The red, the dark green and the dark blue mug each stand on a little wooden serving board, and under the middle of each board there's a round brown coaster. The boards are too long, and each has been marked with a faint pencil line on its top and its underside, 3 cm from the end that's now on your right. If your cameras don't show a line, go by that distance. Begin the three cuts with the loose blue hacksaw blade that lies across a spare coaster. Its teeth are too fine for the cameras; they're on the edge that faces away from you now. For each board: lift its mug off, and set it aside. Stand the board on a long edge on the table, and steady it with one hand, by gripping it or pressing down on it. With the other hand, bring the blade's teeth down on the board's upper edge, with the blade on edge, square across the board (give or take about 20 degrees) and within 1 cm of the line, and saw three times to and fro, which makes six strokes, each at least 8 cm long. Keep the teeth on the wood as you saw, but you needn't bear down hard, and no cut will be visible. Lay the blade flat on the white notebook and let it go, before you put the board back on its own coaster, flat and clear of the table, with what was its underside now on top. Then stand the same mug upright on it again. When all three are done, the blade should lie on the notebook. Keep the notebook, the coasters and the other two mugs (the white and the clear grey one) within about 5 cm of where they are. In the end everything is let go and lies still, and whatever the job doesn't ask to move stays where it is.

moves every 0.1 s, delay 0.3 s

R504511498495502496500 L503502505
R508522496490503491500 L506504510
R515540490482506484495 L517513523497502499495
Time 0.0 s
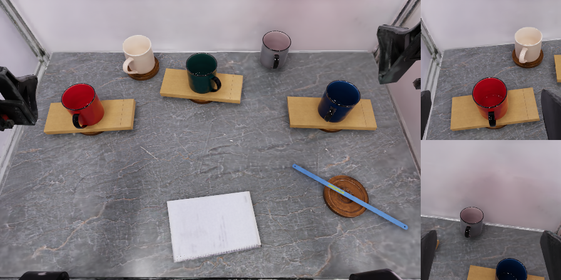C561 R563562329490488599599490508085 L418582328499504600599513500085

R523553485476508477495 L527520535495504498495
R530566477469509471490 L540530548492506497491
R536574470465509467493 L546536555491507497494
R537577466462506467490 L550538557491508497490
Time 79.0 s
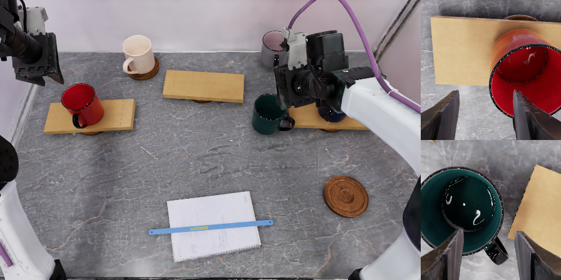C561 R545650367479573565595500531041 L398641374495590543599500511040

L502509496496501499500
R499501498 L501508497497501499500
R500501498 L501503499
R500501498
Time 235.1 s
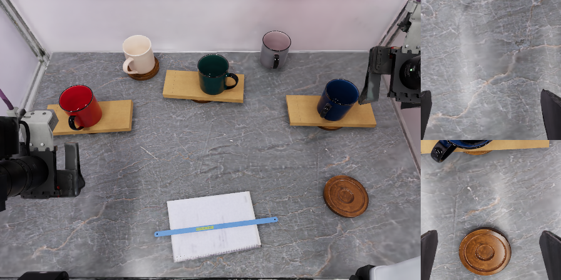C561 R588626345503584554600502492084 L419643308499584554600501499084

R511499493498502497500 L501494506504499498500
R510498494498502497500 L501497504
R508498496499502498500
R505497498
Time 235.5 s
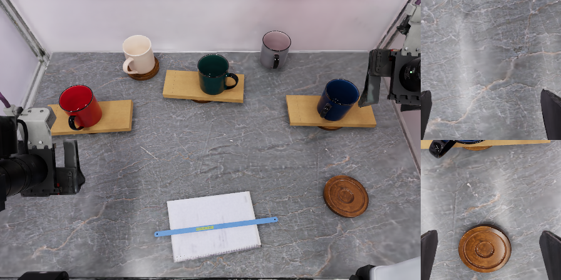C561 R589627344502585553600502492084 L419641310499582558600501501084

R503496500
R502496501
R501496502
R501496502
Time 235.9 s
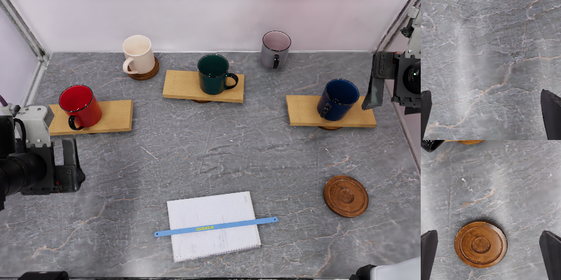C561 R590627343503586551600501491084 L419641310500581559600499501084

R500496502
R500496502
R500497502
R500497502
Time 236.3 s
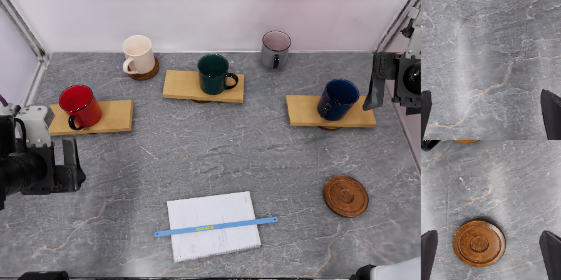C561 R591627343504586550600500490084 L419641310500581559600499501084

R500499501
hold
hold
hold
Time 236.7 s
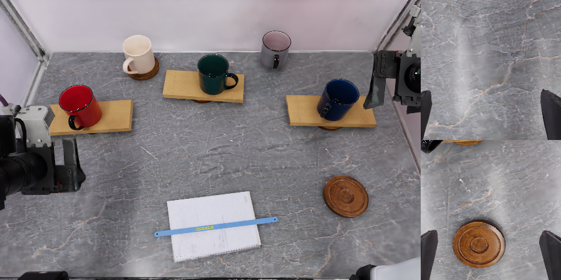C561 R591626343505586551600500490084 L419641310500581559600499501084

hold
hold
hold
hold
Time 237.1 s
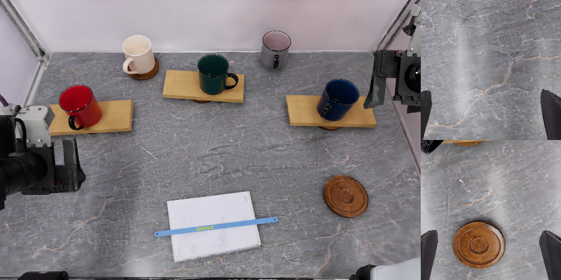C561 R591626343505586551600500490084 L419641310500581559600499501084

hold
hold
hold
hold
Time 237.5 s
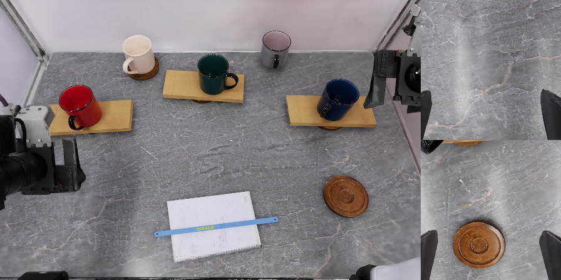C561 R591626343505586551600500490084 L419641310500581559600499501084

hold
hold
hold
hold
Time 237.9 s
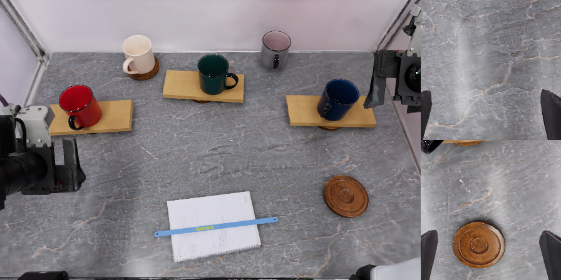C561 R591626343505586551600500490084 L419641310500581559600499501084

done
